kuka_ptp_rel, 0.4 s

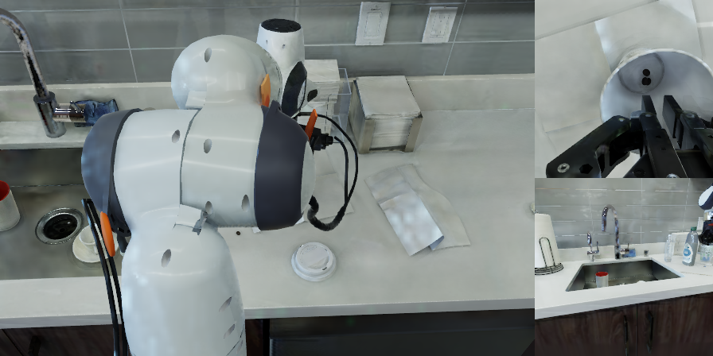R joints -14 13 -15 -113 5 127 -11, 526 -284 94, 0 1 -100, 37 93 0, 16. Camera -201 -6 862, 66 -23 -72, -33 -94 0

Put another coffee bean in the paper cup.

PTP_REL {A1 -0.12, A2 -0.53, A3 0.11, A4 0.68, A5 -0.27, A6 -1.24, A7 0.17}
GRIP(16.7)
